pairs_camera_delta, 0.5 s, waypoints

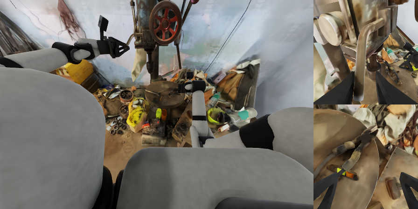R 224 -122 693, 3 -12 99, 100 2 -3, 89. L -164 -309 470, 81 -34 48, 56 69 -45, 30. Base. Camera 756, 0 -69 -72

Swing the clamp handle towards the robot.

R: position x=-33 y=-30 z=+19 rotation rx=+1.7 ry=+11.3 rz=+10.1 grip=+1 | L: position x=-2 y=+2 z=-17 rotation rx=-13.0 ry=+4.3 rz=-5.4 grip=-1 | base forward=+0 left=+0 turn_left=+0.0
